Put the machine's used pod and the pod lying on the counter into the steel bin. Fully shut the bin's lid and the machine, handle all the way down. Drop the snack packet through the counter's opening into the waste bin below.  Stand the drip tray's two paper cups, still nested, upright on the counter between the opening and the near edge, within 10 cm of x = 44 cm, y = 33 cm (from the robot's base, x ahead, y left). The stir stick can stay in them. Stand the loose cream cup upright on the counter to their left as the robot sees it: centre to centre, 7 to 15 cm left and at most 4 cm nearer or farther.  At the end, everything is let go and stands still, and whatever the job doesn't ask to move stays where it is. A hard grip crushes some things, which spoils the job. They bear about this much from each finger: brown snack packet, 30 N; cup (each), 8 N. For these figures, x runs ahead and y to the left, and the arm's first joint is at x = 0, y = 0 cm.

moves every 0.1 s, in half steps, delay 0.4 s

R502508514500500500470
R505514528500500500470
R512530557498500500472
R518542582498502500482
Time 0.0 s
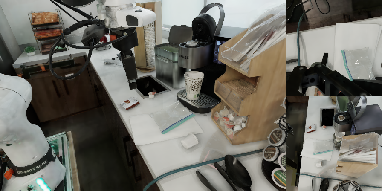C529 R484556370503600506480495598084e367477339

R523558614498504500491
R529568633
R531576647498506502500
R534580652498506502500
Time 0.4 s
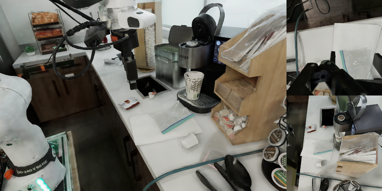C529 R485559375502600505479496598054e370476340

R538580656499506504500
R541578659499506504500
R543576661499506504500
R546576665499506504500
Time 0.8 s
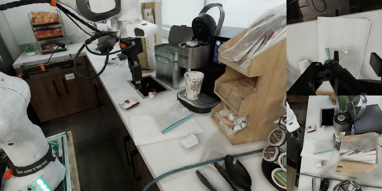C529 R487569395503600503479498598053e381474345

R546580663499504504500
R547584660
R548588650
R548590642
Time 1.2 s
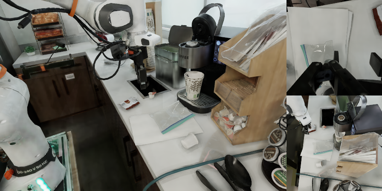C529 R491581417501600501480499598053e397473355

R543580623
R540572605
R536552579
R530536560
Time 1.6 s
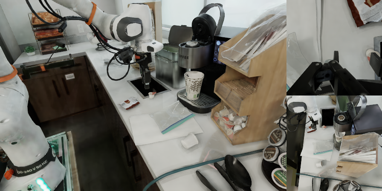C529 R494594439500600501480499598053e414476366

R525516538
R518504523
R514496514
R512494508
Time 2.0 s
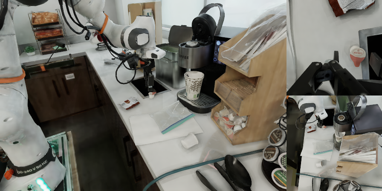C529 R498604452499600501480499598053e426482374

R509496507
R507496505
R505498505
R503500504
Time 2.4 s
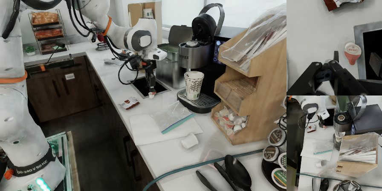C529 R499605454499600501480499598053e428484376

hold
hold
hold
hold
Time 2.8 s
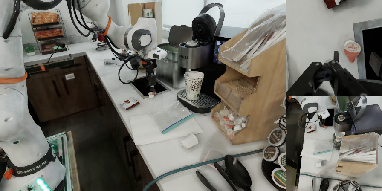C529 R500604455500600501481499598053e428484376

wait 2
R500510500
R500522500
R500540502498498500500
R501556504500496500500
R503564504500494500500
R503564504
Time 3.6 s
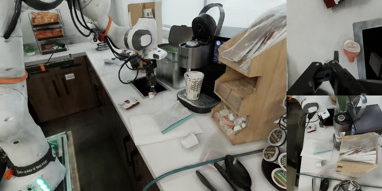C529 R500605455500600500481500598053e429485377

R502550502
R502534502
R504518499
R504508499500498498500
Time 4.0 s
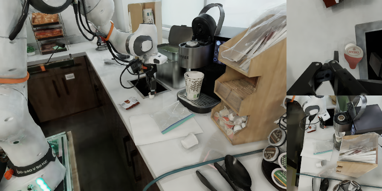C529 R500614455499600500479500598053e432487378

R506504499
R506502499
R506502499500498498480
R506502499500498498480
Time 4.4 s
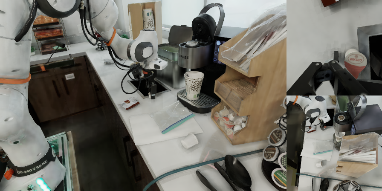C529 R499618455499600500479500598053e435489380

R504502497500498498482
R504502497502498500492
hold
hold
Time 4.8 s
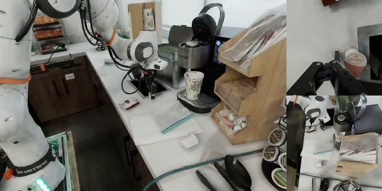C529 R500618456499600499478501598041e435489380

R500492498
R498480498
R496458499
R496438499
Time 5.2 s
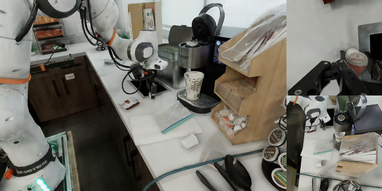C529 R500618455500600500478500598034e435489380

R493430497
R488428492
R482444491
R480462491499500506500
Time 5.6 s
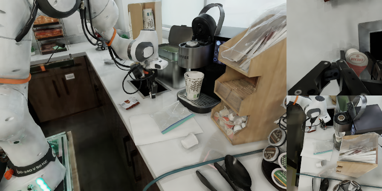C529 R502616456501600500478500597034e434488380

R479476493499500506500
R479484493497500509500
R479486493497500509500
R479486493499500508500
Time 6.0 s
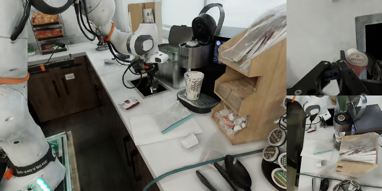C529 R503609456503600501478500597034e432486378

R483486497
R489488498
R493492497
R495498497
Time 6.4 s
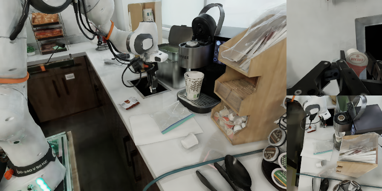C529 R501609456501600500478501598034e431486378

R499502496
R499504496
R499504496
R500504498
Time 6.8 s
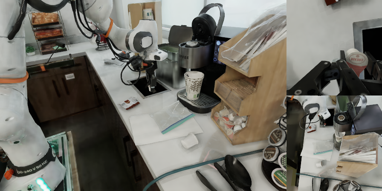C529 R500607456500600500477500597034e430485377

hold
hold
hold
hold
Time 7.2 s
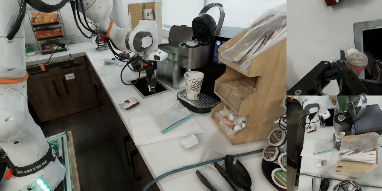C529 R500607455499600500477500597034e430485377

R486496502500496498500
R472492503500494498500
R442484506500488498500
R418474508500482498500
R389470527501474496500
R370470544501470496500
R369478577501468496500
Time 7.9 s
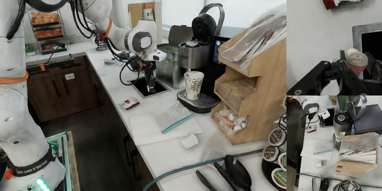C529 R497607456499600500475500597034e428484377

R379490602501468496500
R395502623502470498500
R411510635502472498500
R431534633499478496500
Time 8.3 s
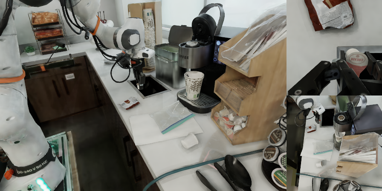C529 R479603462499600499461500592034e422481376

R445560629497484496500
R466584601495492497500
R485598578
R505586554
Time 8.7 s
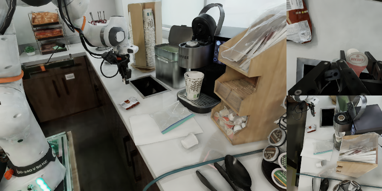C529 R460602479499600501446498584034e420483381

R517568540
R521544529501504494500
R520526525501504494500
R518514521501504492500
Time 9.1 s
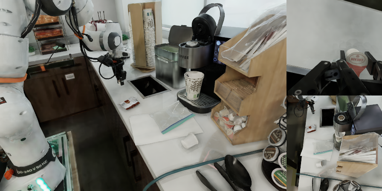C529 R453613489498600499441499581034e424488390

R516510522501504492500
R515512520501504492520
R515512518501504492520
R515514518501504492518
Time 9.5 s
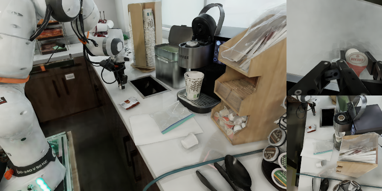C529 R453617491497600499442499581034e426491393

R511512516501504494509
R506510513
R505506507
R505502503
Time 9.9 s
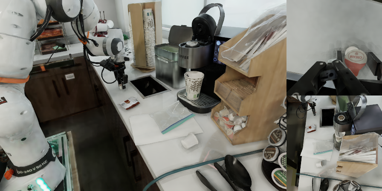C529 R454618491499600499442500582053e426492393

hold
hold
hold
R497498496
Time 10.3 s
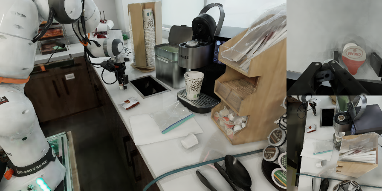C529 R455619493500600500443500582054e427493395

R497498496
R497498496
R497498496
R497498496
R497498496
R497498496
R497498496
R497498496
R497498496
R497498496
R497498496
R497498496
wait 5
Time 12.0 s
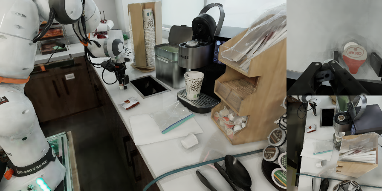C529 R455619493500600500443501582054e427493395

hold
hold
R500486502
R500470502
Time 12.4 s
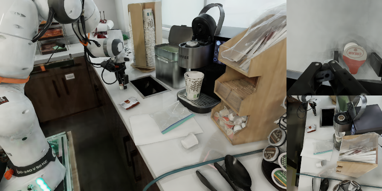C529 R455619493501600500443501582054e426492394

R502442498
R502418489
R507416444496498503500
R514424402497496505500
R519448359497494505530
R522468332497494505530
R523482322497492505528
